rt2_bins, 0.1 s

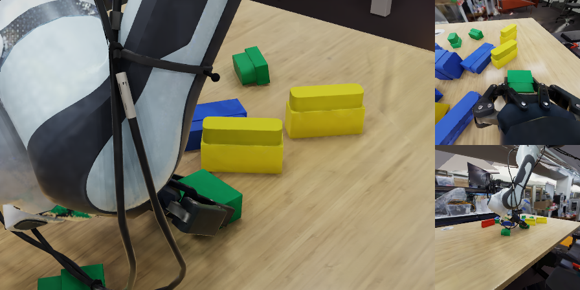R 474 49 20, -13 -79 -60, -98 18 -2, 64. Camera 111 500 464, 51 -67 -54, -80 -61 0

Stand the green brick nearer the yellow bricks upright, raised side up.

0 128 129 131 141 122 124 188
